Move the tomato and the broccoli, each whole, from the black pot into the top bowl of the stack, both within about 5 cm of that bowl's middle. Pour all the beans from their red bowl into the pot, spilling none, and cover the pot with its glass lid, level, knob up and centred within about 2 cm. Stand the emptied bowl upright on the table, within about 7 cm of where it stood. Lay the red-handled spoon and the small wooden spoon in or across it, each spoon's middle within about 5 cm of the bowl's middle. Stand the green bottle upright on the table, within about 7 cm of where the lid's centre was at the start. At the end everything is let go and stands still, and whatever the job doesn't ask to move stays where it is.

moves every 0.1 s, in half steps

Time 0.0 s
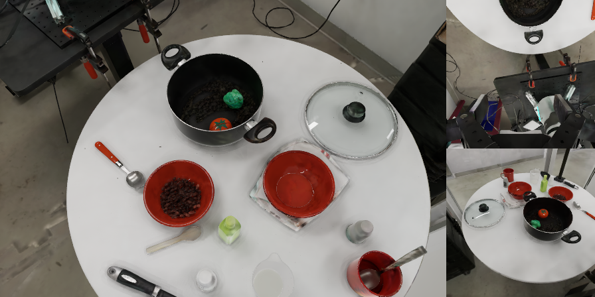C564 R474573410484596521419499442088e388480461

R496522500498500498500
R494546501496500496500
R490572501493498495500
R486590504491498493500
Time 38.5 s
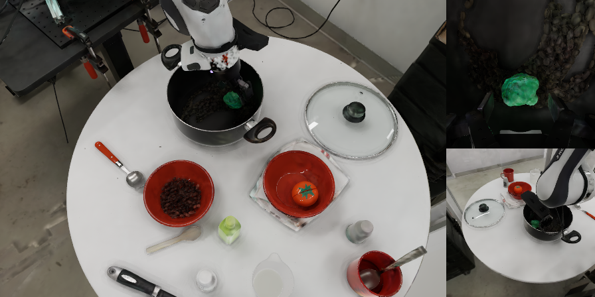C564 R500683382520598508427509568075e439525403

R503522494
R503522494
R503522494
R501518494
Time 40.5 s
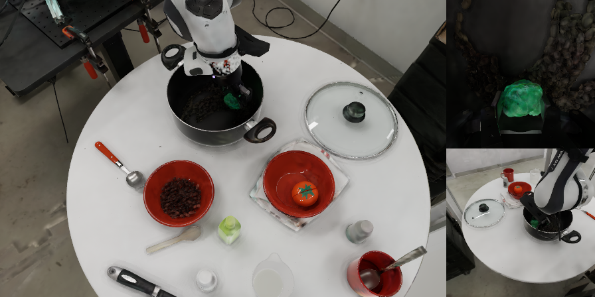C564 R501688381519598505427511568052e442529404

R498500502502500500460
R498500502502500500460
hold
hold
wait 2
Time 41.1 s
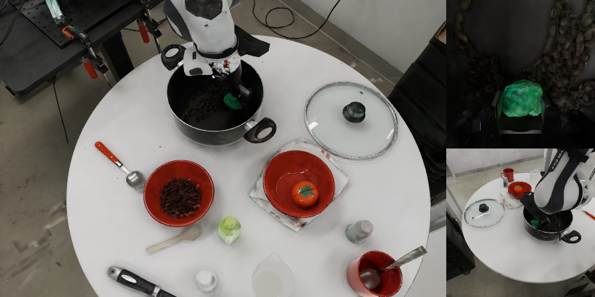C564 R501688381520598505428511568052e442529403

hold
hold
hold
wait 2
R498480502
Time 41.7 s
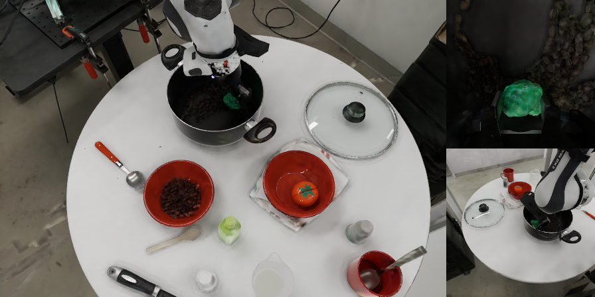C564 R501688381520598506428511568052e441528403

R496458500
R492422499
R488388497
R485360494
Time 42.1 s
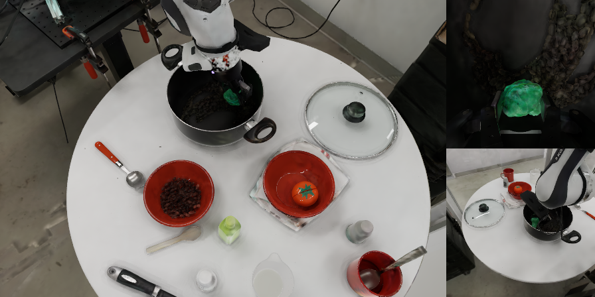C564 R501681380520598506427511568052e439523405

R481346494498498502490
R493348477494490503490
R506356461492482503490
R521394441488474503490
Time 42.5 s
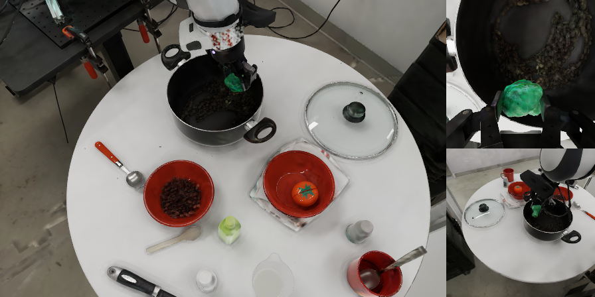C564 R502662376520598506424512563052e433510411

R532430426486470504490
R541460423484468504490
R553482417484466504490
R563492416484466504490
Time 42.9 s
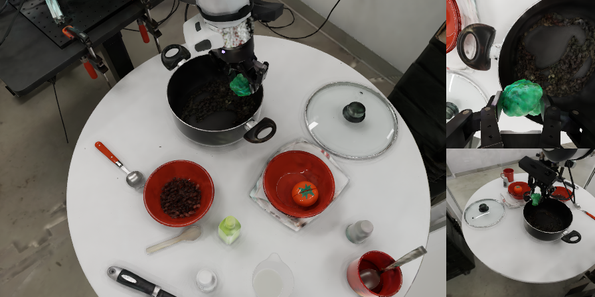C564 R506654366517598502415514550052e432508412

R567498416484466504490
R570502411484466504490
R574504409484464504490
R572504411484466504490
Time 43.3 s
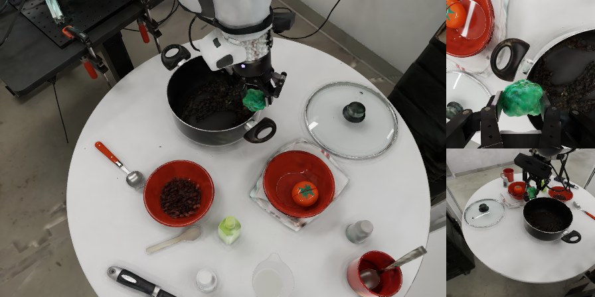C564 R513654355516599498408516535052e435513410

R574508409484464504490
R576512407484464504490
R572514413484466504490
R574520413484464504490
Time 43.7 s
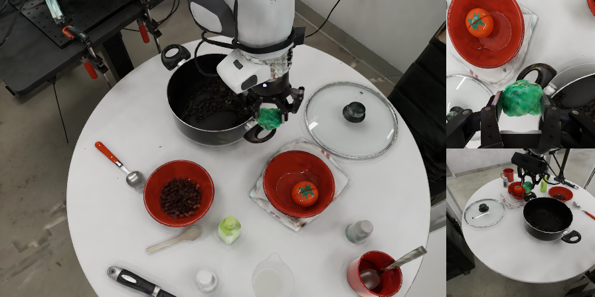C564 R520655343515599494403516519052e439521406

R574526413484462504490
R573528419484464504490
R571540421484466502490
R570552423484466502490
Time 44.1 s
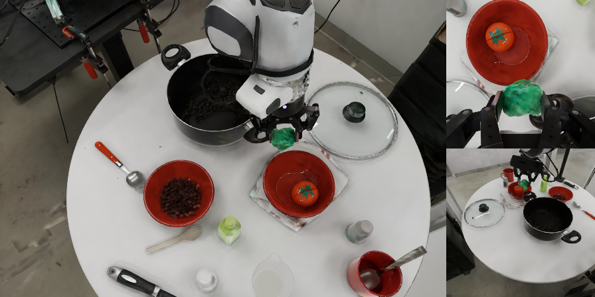C564 R527659333515598491401515502052e442532402

R566556428484466502490
R556564443486472502490
R547564456488480501490
R539560469492486501490
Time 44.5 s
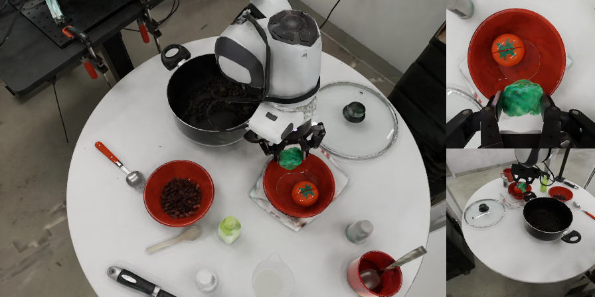C564 R531669326515598488401514490052e445545399

R535548476492488501490
R534536480492490501490
R530524484494492501490
R529518489494494501490
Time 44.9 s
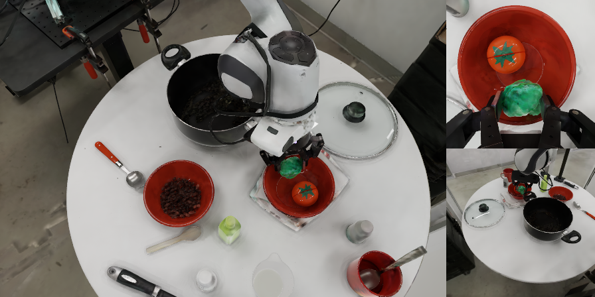C564 R532676325515598488402514488052e446553398

R527514493494494501490
R526512495494494501490
R524512495494494501490
R524512495494494501490
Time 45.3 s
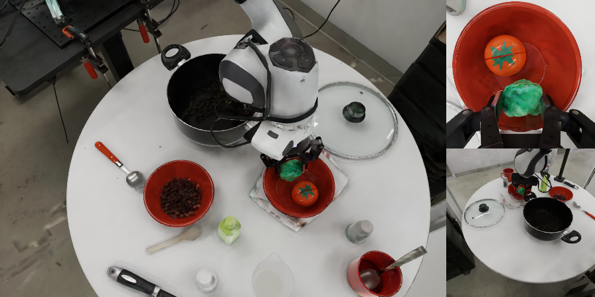C564 R532679324515598488402514488052e446556398

R524508495494494501490
R524502495494494501490
R522498495494494501490
R522494495494494501490
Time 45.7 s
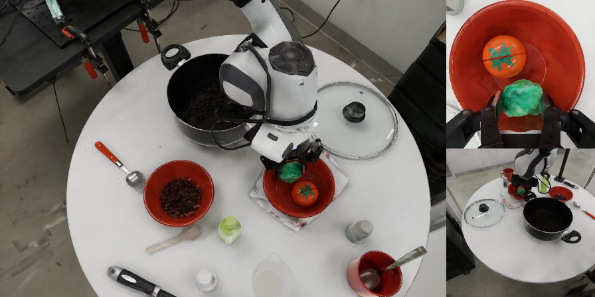C564 R533681324515598487402514488051e446558398

R522494497494494501490
R520494500496496500490
R514496500
R506498499
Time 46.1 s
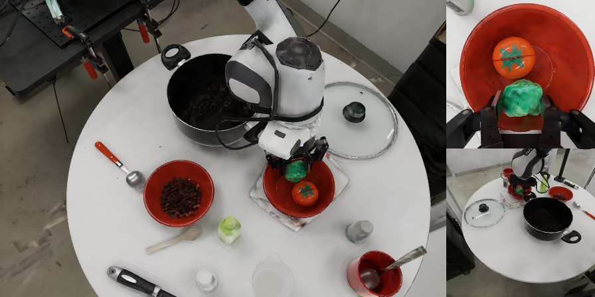C564 R536680324515598485402513485051e448559400

hold
R496502498
R496502500
hold
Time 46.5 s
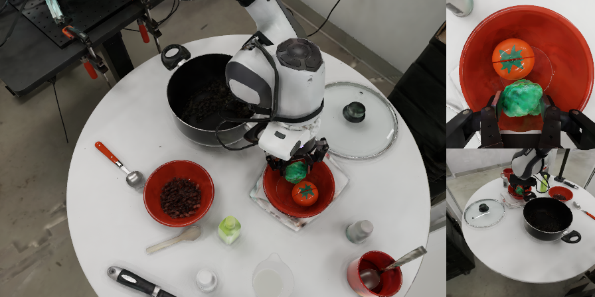C564 R535680324515598485402513485051e448560400

hold
hold
hold
R498498500500500500514
